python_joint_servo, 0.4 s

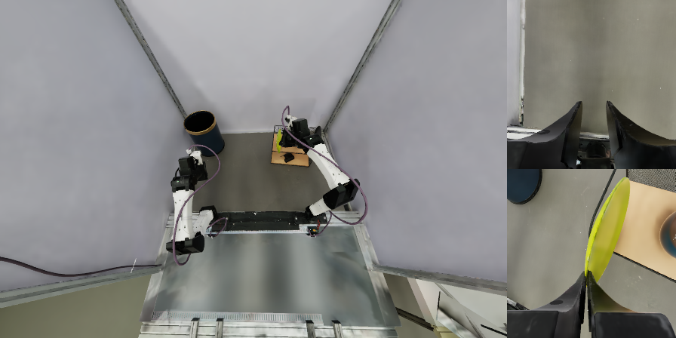R joints 22 86 91 -42 -7 16, 377 -124 303, 68 42 -60, 28 -91 -31, 3. L joints 6 47 61 -60 1 1, 209 330 247, 70 7 -71, 9 -100 -1, 32. Camera -171 8 962, 49 4 -87, 0 -100 -4
right.servo_j([0.380, 1.500, 1.587, -0.725, -0.123, 0.282])
right.gripper.move(0.003)
left.servo_j([0.108, 0.815, 1.072, -1.043, 0.014, 0.025])
left.gripper.move(0.032)

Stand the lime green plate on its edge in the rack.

right.servo_j([0.356, 1.487, 1.578, -0.606, -0.075, 0.283])
right.gripper.move(0.000)
left.gripper.move(0.031)
